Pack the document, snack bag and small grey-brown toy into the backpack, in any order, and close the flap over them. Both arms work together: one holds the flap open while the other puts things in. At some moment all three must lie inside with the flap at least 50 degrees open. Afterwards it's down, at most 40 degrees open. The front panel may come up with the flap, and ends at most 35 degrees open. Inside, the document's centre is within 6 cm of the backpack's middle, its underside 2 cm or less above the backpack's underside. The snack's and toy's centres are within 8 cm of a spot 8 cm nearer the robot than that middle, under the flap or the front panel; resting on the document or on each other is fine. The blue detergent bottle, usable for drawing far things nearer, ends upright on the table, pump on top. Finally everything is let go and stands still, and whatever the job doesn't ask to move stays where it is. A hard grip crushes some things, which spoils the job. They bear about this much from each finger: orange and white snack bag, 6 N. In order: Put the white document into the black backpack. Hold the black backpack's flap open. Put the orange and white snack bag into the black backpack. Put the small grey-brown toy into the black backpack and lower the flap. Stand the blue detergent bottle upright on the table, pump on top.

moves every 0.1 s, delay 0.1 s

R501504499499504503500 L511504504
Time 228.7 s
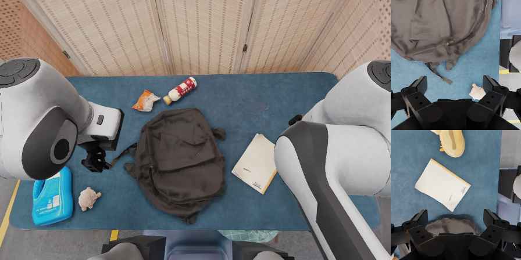C566 R559640292498600501496501400085e553556173 L437642296502600497493498400085e428556180

R502507498497509505500 L522508507
R504515495494516510500 L541516514500500500488
R504519495492521513500 L551520519500500500488
R505521494492523515493 L555521521500501500483
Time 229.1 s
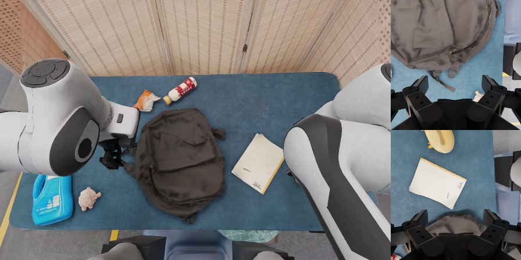C566 R559644290487599496478494403085e554555176 L448646300502600498493498400077e428554186

R505521495492523515493 L554520520500501500492
R504520494493523515493 L553519520500500500485
R505520495493524515500 L554520519500500500492
R505520495493524514495 L554520520500500500486
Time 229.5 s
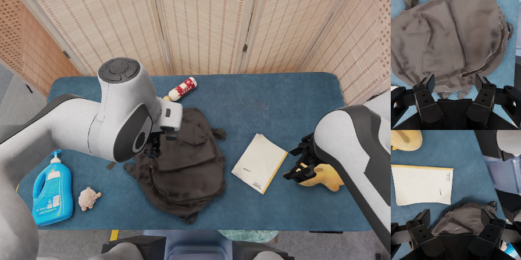C566 R562653287463593494448474418077e555552183 L471655308501600498492498400059e432549203

R505521495492523514500 L553520520501500500492
R504521496492523515495 L553519520501500501486
R505521496493523515500 L553520520500500501492
R506521496493523514495 L553520520500500500486
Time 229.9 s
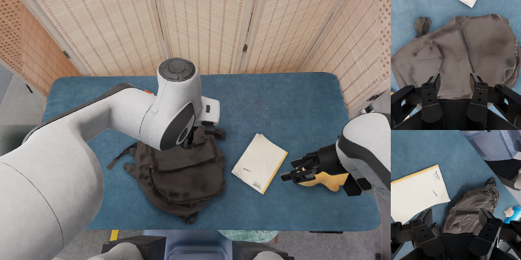C566 R564661285443582500431452445071e557550189 L493663315501600499491499400043e439549223

R505520495493524514500 L552520521500500500492
R505520496493524515495 L553520520500501501486
R505521496493524515500 L555520520500501501492
R506522496492523514495 L554520521500500501486
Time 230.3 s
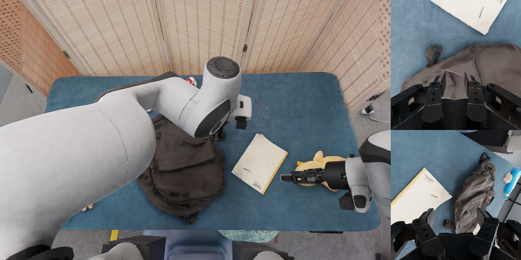C566 R566670283429568515430432478065e560549197 L516672323501600499490499400027e447554243

R506521496492523514500 L552520520500500501492
R506520496493523514495 L553519520501500501486
R506520495493524514500 L553520520501500501492
R504525495494520512500 L549525518500500501488
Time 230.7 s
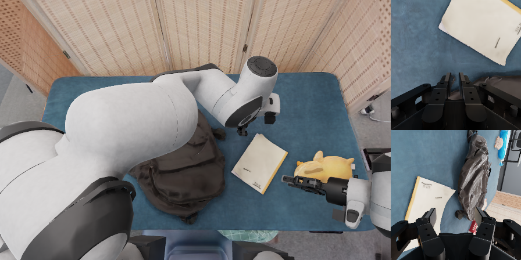C566 R568678281424556534444418510059e566549207 L538680331501600500490500401010e457566259

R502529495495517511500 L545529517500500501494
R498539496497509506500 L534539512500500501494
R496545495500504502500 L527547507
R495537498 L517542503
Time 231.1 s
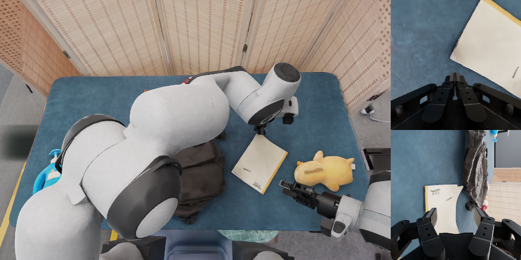C566 R569692278426549546459413526058e572551224 L555695335500600499489499401001e469581269

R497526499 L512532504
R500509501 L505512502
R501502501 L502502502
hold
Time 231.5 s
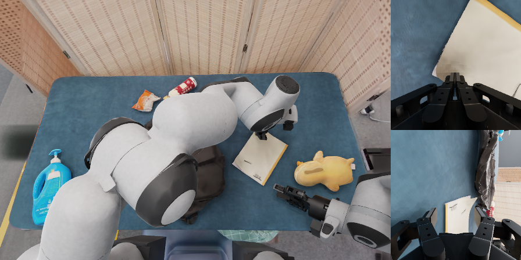C566 R567701277426549547459413526058e577557240 L559706336500600499489499401001e474590272

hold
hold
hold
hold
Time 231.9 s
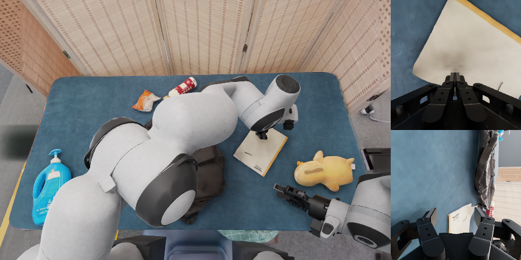C566 R567701277426549547459413526058e577557240 L559705336500600500490500401001e474590272

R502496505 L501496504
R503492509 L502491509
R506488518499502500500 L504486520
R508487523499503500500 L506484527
